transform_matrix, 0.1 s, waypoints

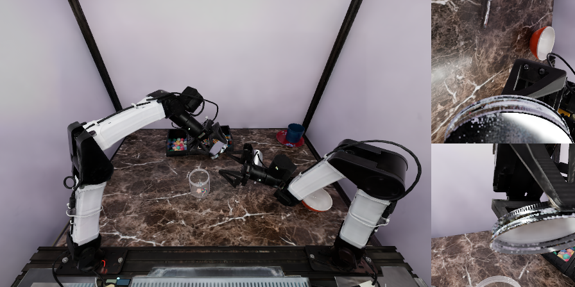R 250 -36 203, 31 94 15, 95 -31 -1, 93. L 294 2 241, -15 -71 -69, -7 -69 72, 87. Camera -173 2 651, 76 0 -64, 0 -100 0
right matrix: -0.038 0.950 0.309 0.250 -0.145 -0.311 0.939 -0.036 0.989 -0.009 0.149 0.203; gripper: 0.093
left matrix: 0.987 -0.070 -0.148 0.294 -0.155 -0.685 -0.712 0.002 -0.052 0.725 -0.687 0.241; gripper: 0.087

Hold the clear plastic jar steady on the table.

right matrix: -0.061 0.819 0.571 0.237 -0.114 -0.574 0.811 -0.026 0.992 -0.016 0.129 0.184; gripper: 0.094
left matrix: 0.990 -0.102 -0.094 0.284 -0.138 -0.807 -0.575 0.035 -0.017 0.582 -0.813 0.229; gripper: 0.076
